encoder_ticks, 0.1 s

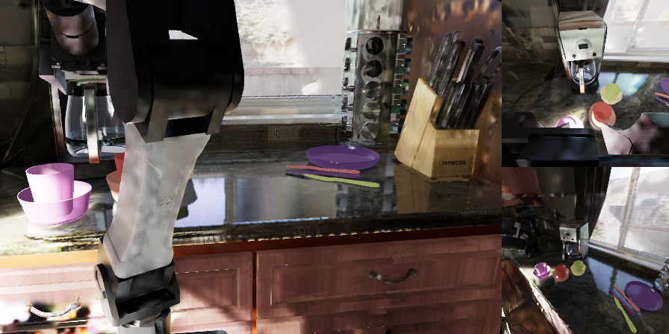R joints 29 60 72 -41 19 12, 287 108 226, 88 12 -46, 12 -99 -4, 63. Camera -456 -73 298, 96 -11 -27, -12 -99 0
2382,2729,2865,1586,2263,2190,63

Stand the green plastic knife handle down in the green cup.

2263,2866,3036,1507,2349,2302,63
